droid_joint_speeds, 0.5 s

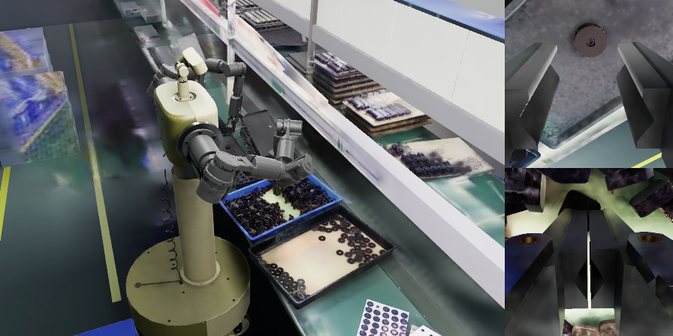R joints -31 102 32 -64 45 104 40, 375 -40 20, 1 2 -100, 35 -94 -1, 1. L joints -144 -44 155 -119 -76 103 -30, 317 406 105, -17 0 -99, -60 -79 10, 32. Camera -334 -1516 1267, 31 77 -56, 93 -37 0

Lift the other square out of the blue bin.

[-0.03, -0.08, -0.05, -0.18, 0.05, 0.05, 0.10, 0.79, 0.00, 0.00, 0.00, 0.00, 0.00, 0.00, 0.00, 0.58]
